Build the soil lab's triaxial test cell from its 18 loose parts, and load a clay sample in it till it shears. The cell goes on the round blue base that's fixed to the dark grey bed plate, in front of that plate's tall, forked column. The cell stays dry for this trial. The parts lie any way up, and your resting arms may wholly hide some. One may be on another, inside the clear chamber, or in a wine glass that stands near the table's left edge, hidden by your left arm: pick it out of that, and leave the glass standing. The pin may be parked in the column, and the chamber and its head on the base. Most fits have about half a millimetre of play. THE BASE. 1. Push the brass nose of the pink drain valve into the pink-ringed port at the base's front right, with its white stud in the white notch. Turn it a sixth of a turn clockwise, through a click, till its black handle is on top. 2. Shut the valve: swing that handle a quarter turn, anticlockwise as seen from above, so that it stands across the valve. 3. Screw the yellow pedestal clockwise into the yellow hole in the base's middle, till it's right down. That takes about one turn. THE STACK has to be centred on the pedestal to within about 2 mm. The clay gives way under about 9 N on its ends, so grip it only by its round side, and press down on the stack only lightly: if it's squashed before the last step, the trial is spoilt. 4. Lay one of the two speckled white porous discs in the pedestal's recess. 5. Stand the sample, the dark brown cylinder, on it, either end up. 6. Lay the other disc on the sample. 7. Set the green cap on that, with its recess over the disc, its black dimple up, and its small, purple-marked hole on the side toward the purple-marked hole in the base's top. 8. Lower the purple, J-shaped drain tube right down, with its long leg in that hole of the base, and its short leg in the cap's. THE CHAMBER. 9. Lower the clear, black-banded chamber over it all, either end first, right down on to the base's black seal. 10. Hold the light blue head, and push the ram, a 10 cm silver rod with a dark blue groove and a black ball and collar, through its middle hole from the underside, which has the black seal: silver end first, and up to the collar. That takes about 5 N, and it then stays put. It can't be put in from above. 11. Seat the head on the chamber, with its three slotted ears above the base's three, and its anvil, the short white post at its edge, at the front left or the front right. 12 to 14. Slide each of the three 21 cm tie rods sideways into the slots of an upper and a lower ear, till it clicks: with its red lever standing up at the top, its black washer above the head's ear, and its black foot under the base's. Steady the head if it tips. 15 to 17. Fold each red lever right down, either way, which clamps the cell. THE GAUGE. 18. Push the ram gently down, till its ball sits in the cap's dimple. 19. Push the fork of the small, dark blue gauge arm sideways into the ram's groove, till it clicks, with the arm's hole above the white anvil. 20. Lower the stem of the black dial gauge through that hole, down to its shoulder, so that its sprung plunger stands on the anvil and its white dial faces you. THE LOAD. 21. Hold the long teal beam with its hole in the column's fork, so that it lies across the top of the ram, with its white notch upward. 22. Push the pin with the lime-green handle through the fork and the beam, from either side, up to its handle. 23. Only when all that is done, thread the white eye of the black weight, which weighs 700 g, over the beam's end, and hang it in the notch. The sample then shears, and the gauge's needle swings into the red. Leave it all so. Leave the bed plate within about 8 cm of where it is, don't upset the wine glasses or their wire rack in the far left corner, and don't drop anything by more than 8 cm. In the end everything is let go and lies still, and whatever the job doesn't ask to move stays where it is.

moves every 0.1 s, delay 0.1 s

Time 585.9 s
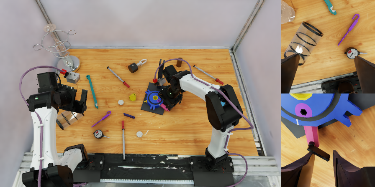C559 R537732365479598506572511569032 L424692351516583554596500472093

R495498516507501503500
R495498516506501503500
R495498515506501503500
R495498515506501503500
R495498515506501503500
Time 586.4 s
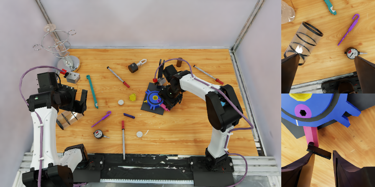C559 R537732365479597507572511569032 L424692351516583554596500472093

R495499514506501503500
R495499513506501502500
R495499511505500502500
R495499510505500502500
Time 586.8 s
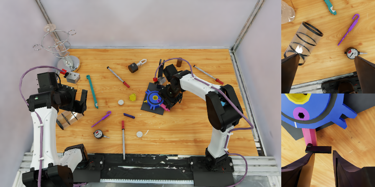C559 R537732366478597508572510569032 L424692351516583554596500472093

R495499510505500502500
R504498495499500499529
R513498481493499495529
R517489477493501494521
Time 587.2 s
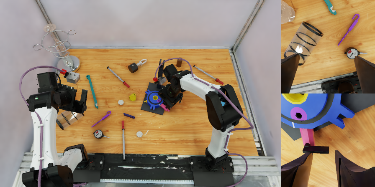C559 R539732367480598510572508569059 L424692351516583554596500472093

R518480473492503494500
R513467481503508497500
R506456488514511501500
R501451486524519504500
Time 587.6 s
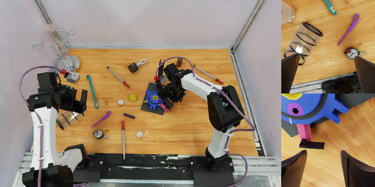C559 R539726368481597516574504567060 L424692351516583554596500472093

R499456480531525505500
R495467474531530508500
R492476474531532510500
R491482482530535513500
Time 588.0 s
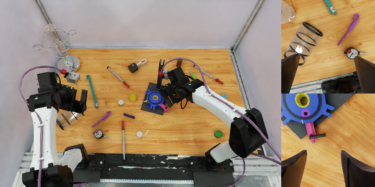C559 R535710364479581554586490549060 L424692351516583554596500472093

R491484487531537516500
R491486490530538518500
R493487491530538520500
R493488494530537521500
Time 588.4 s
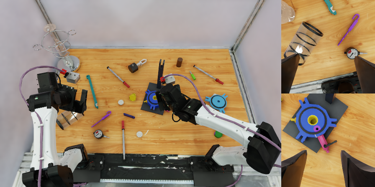C559 R527704361485556581598495521060 L424692351516583554596500472093

R493489495530536522500
R491492497529535521500
R488498497527533519500
R483506499524530514500
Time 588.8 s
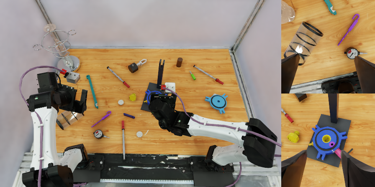C559 R517699360500529596599515496060 L424692351516583554596500472093

R478509500522527511500
R475514502515521500500
R473518503509517492500
R473526504499510487500
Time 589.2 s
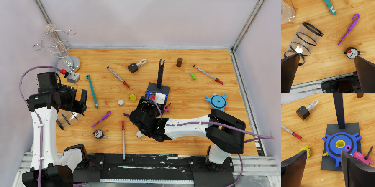C559 R504704363518513598595525480060 L424692351516583554596500472093

R475537504491504483500
R481545503486501479500
R485549503484500477500
R486552503483499477500
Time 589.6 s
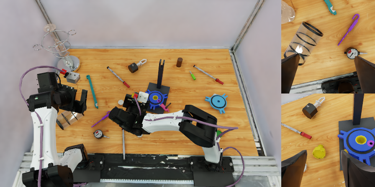C559 R490710367522516596595520475060 L424692351516583554596500472093

R489554504484498477500
R492549507489499483500
R491543509494500489500
R500533505496501490500
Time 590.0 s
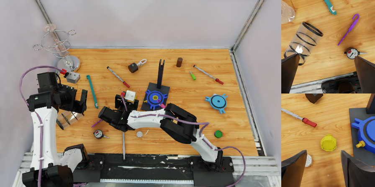C559 R481723372523522595596511474060 L424692351516583554596500472093

R507525501497501489500
R513516496496500488500
R515511495496500489500
R515509495497500489500
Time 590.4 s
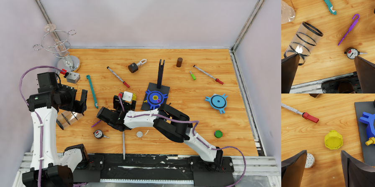C559 R479727373523522595596510474060 L424692351516583554596500472093

R514509494497500489500
R515509494497500489500
R515509494496500489500
R515509494496500489500
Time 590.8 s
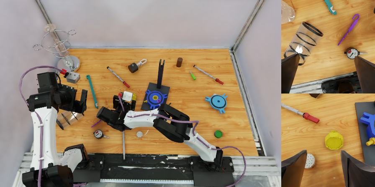C559 R479727373523522595596510474060 L424692351516583554596500472093

R515509494497500490500
R513508495497501492500
R510506496498501493500
R507503497499501496500
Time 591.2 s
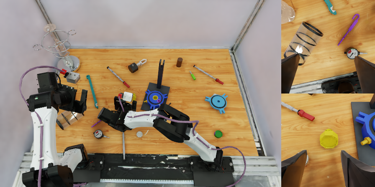C559 R482729372525523594597502474060 L424692351516583554596500472093

R502501499
hold
R498499501
R498499501
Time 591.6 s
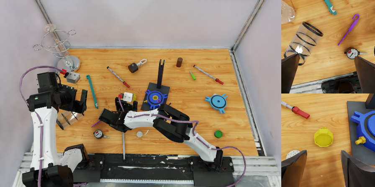C559 R483729372526524594596499474060 L424692351516583554596500472093

R498498501
R498497501
R498497501
R498497501
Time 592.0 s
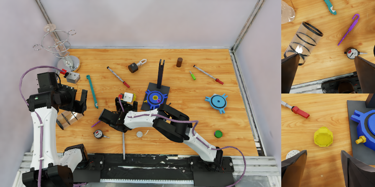C559 R483730372526523594596500473060 L424692351516583554596500472093

R498497501
R498498501
R498498501
R498498501
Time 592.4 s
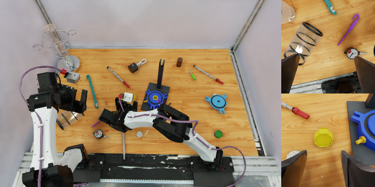C559 R483729372526523594596501473060 L424692351516583554596500472093

R498499500
hold
hold
hold
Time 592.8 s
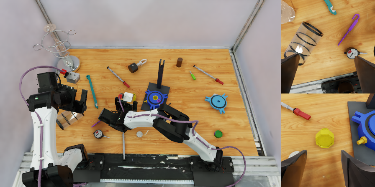C559 R482729372526523594596502473060 L424692351516583554596500472093

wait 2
R497500506500498501500
R492500513501497503500
R495503518501497503500
R501508520
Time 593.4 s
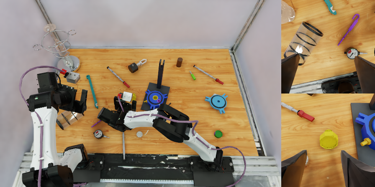C559 R480728374524521595596505474060 L424692351516583554596500472093

R507513520498498499500
R508516519497497498500
R510519514496497497500
R511522509495497496500
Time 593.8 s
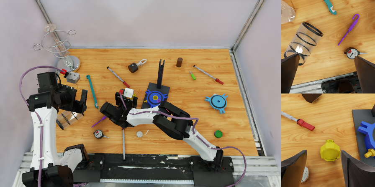C559 R483729380526519595596505472060 L424692351516583554596500472093

R508519504495497497500
R504516501495496498500
R501513500496496499500
R501512499496496499500
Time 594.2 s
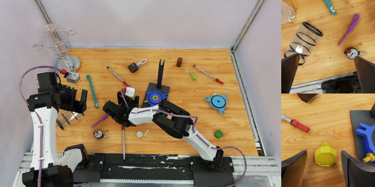C559 R485731382527520594596503472060 L424692351516583554596500472093

R501511499496497499500
R501512499496497499500
R501510499496497499500
R502507500497498499500
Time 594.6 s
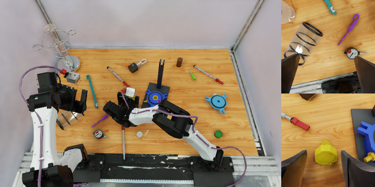C559 R485732381525521594597502474060 L424692351516583554596500472093

R501504500
hold
R499498500
R499498500
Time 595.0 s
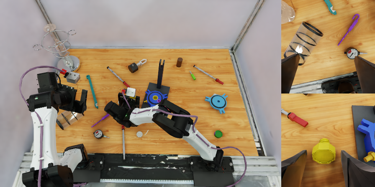C559 R485734381524523594597501475060 L424692351516583554596500472093

R499498500
R499498500
R499498500
R499498500
R499498500
R499498500
R499498500
R499498500
R499498500
R499498500
R499498500
R500498500
R500498501
R500498501500500501460
R500498500500500501460
R499498500500500501460
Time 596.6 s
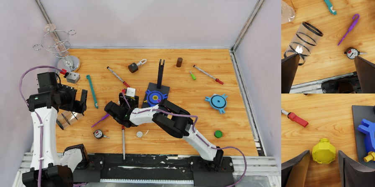C559 R485734381524523594597501475038 L424692351516583554596500472093

R500498500500500500463
R499498500500500500463
R500498500500500500463
R500498500
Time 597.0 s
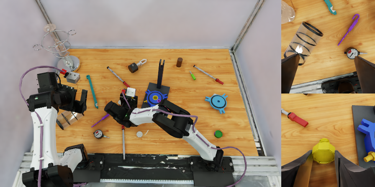C559 R485734381524523594597501475038 L424692351516583554596500472093

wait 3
R502499498498499498490
R505498496495498495490
R506491495492497492490
R507484494490495490490
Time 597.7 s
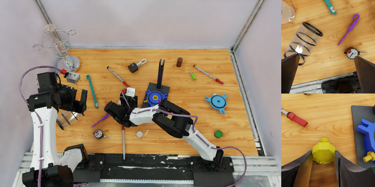C559 R486734381525524594597497475038 L424692351516583554596500472093

R510477492483491486490
R512470492478488484490
R515467493471484480490
R519468493465481477490
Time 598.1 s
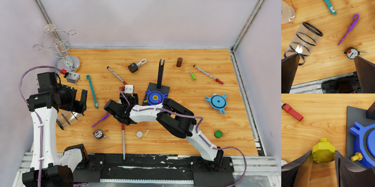C559 R488728379521536591597481485038 L424692351516583554596500472093

R524475491461478475490
R527483487458475475490
R529488483457472477490
R528488481456470479490
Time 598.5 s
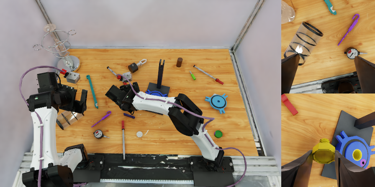C559 R494721379517561577591461511038 L424692351516583554596500472093

R527486481456469484490
R525483481456468488490
R525485480456466493490
R525490478456465496490
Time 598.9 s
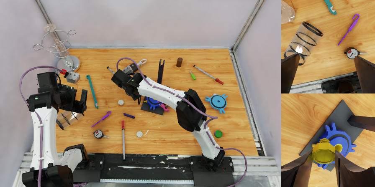C559 R500713379509584554580462547038 L424692351516583554596500472093

R525497479457465501490
R524502480459465504490
R521509488466469508490
R517513495473473510490
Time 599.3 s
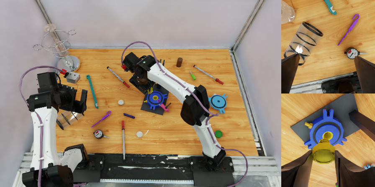C559 R509709378496597525564484575038 L424692351516583554596500472093

R509517502483480511490
R502518509492486512490
R503519501494492506490
R507521493494496501490
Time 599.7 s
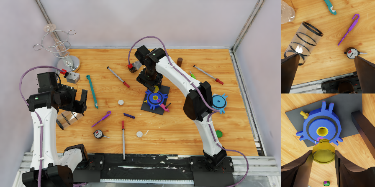C559 R515713381488599512556496583038 L424692351516583554596500472093

R505511491495498500490
R501505494497498502490
R498500497498498503490
R498500497499498503490
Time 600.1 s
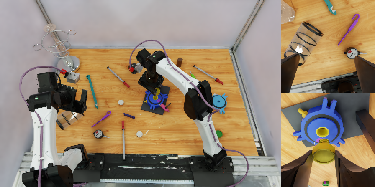C559 R516715379491599509556497583038 L424692351516583554596500472093

R498500497499498503490
R499500497499498503490
R498499497499498503490
R498497498499499503490
R497494500500499503490
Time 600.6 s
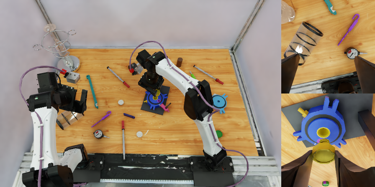C559 R516717379490599508554499584038 L424692351516583554596500472093

R499495500
R499496501
R500498501
hold
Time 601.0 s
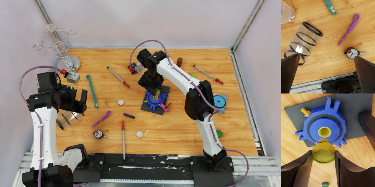C559 R516715379488599508554500584038 L424692351516583554596500472093

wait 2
R498503503501500502490
R496505505503500503490
R496507505503499503490
R497508503502499502490
R497509502
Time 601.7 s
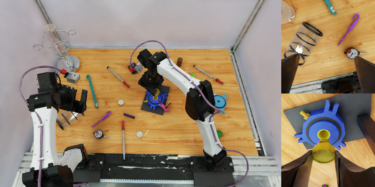C559 R515717380486599510554500584038 L424692351516583554596500472093

R498511501
R501511498
R502510496499500500490
R501507497
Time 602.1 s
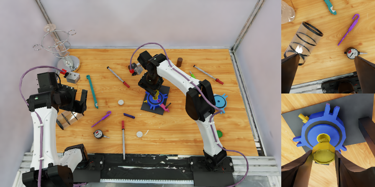C559 R516720379486599509553500585038 L424692351516583554596500472093

R500504499
R500504500
R501504499
R501503499
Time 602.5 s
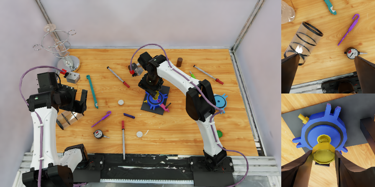C559 R515721379485598509553500585038 L424692351516583554596500472093

R501502499
hold
hold
hold
hold
